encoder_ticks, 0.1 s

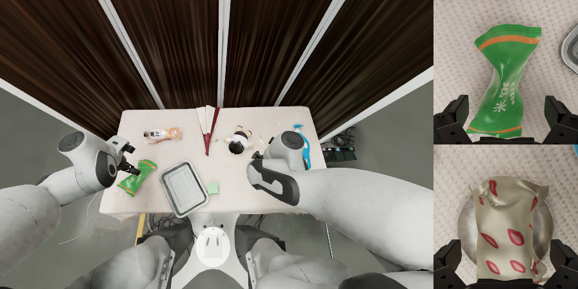R joints 13 -2 -14 -159 -3 158 -11, 389 -253 92, 1 -1 -100, -53 -85 1, 85. L joints 32 -12 -13 -161 -5 149 2, 352 374 133, 1 0 -100, -41 -91 0, 74. Camera 182 -19 861, 38 0 -92, 2 -100 1
2201,2030,1892,242,2017,3842,1926,85,2407,1912,1900,218,1986,3746,2074,74

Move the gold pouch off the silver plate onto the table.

2205,2104,1898,257,2082,3891,1882,85,2407,1912,1900,218,1986,3746,2074,74
